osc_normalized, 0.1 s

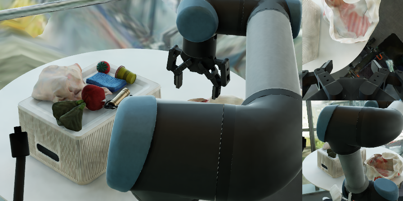R 342 2 345, 5 -2 -100, -68 -74 -2, 85. Camera -566 323 939, 82 -19 -55, -23 -97 0

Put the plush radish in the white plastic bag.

[0.115, 0.112, -0.029, -0.008, -0.077, -0.027, -1.00]
